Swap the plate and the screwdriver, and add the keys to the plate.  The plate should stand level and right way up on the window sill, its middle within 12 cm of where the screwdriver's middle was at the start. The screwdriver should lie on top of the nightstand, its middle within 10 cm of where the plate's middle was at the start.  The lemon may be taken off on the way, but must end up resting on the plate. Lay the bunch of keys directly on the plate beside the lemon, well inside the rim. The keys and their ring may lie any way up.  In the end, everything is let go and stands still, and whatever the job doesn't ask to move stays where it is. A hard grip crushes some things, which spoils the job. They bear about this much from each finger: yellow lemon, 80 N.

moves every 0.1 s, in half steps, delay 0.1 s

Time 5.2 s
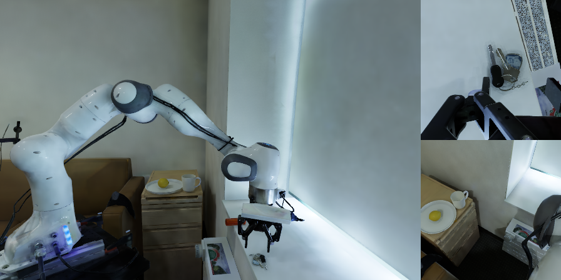C508 R540619406494600499403494522064e440497428

R515530496499504496500
R515528496499504494500
R515522496499502494500
R513522496499502494500
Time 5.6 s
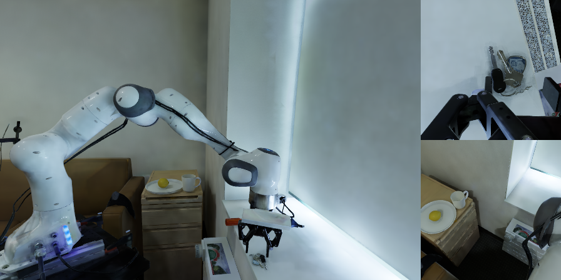C508 R540622406494600500403494523062e441499428

R512520498499502494500
R512522498499502494500
R513518496499502496500
R513512496
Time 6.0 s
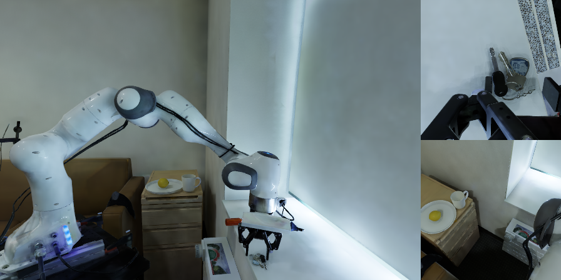C508 R540624406494600500403494523062e442501427

R513508496497502495500
R511504496497502495500
R509502497499502496500
R509502497
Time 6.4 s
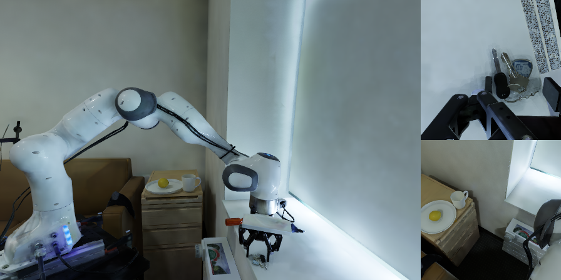C508 R541625406494600500403495523062e442502427

R504502499
hold
hold
hold
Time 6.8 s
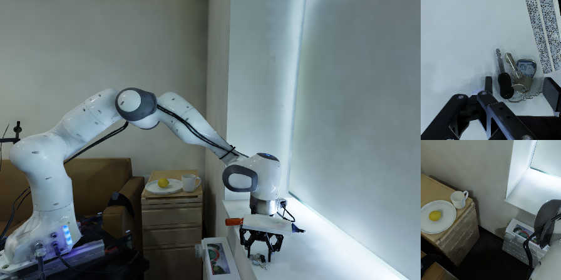C508 R542625406496600500403496523062e442502427

R498500500498502500460
R498500500498500500460
R498500500498500500460
R496500499500500500460
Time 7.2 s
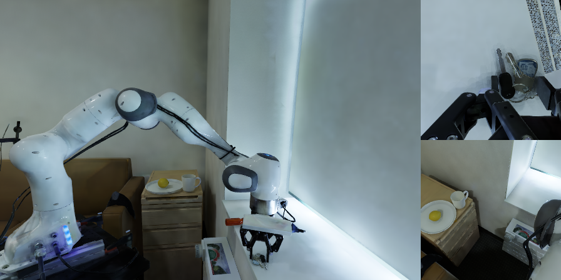C508 R542625406496600499403496524040e442502427

R496500499500500500460
R496500499500500500461
R496500499500500500461
R496500499
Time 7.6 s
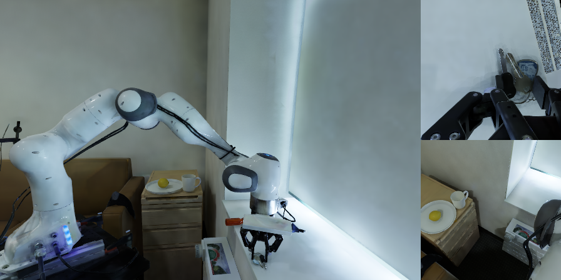C508 R542625406496600499403497524040e442502427

R496500499
R496500499
R494500499
R494500499
R494500499
R494500499
R494500499
R494500499
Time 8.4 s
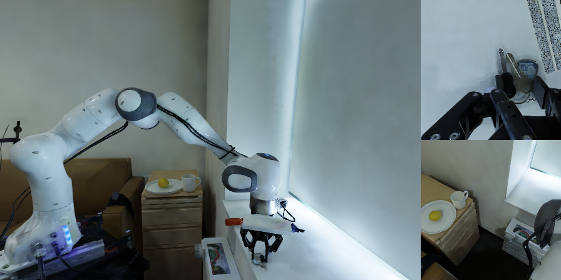C508 R542625406497600499403497524040e442502427

R496500499
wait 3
R498482500
R498462502
R495422503
